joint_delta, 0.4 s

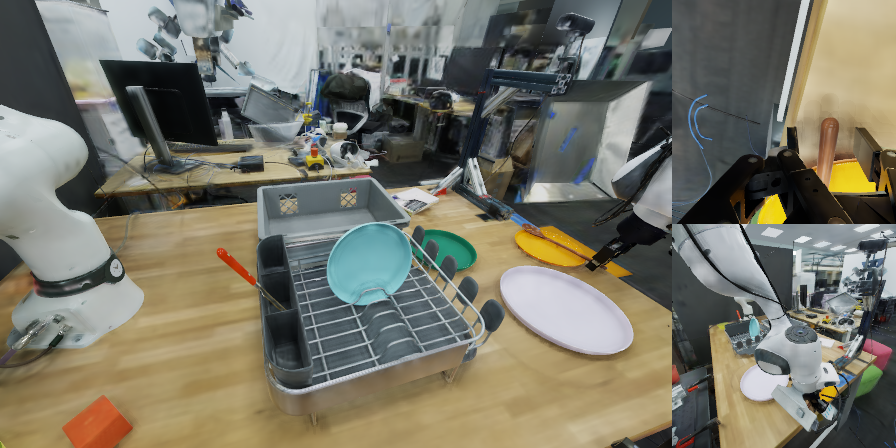R joints -28 36 2 -124 34 168 -70, 515 -266 16, 21 4 -98, -17 99 0, 46. Camera 180 578 496, 80 -24 -54, -28 -96 2

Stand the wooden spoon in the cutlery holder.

R501496499497500500501501
